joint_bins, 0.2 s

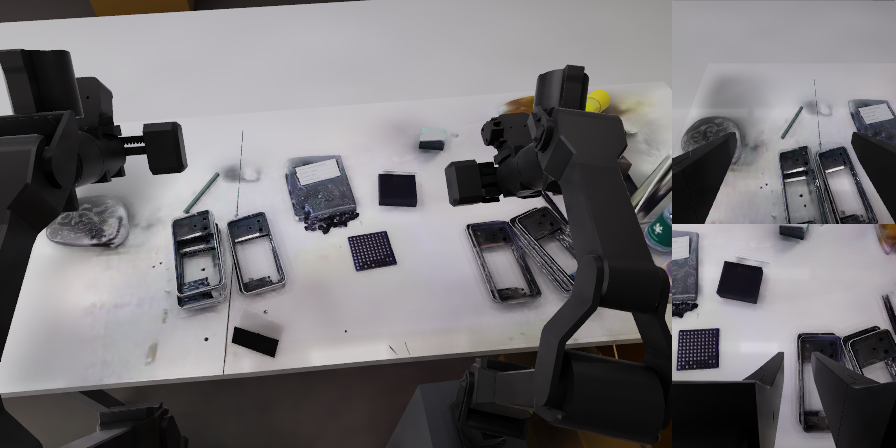R joints -19 74 67 -55 -9 -17, 303 -304 190, 49 0 -87, 1 -100 1, 20. L joints 0 69 74 -45 0 0, 349 230 293, 77 0 -63, 0 -100 0, 86. Camera -113 -8 709, 58 -7 -81, -11 -99 0

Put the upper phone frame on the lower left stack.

104 146 124 119 129 102 60 128 128 128 128 128 128 255
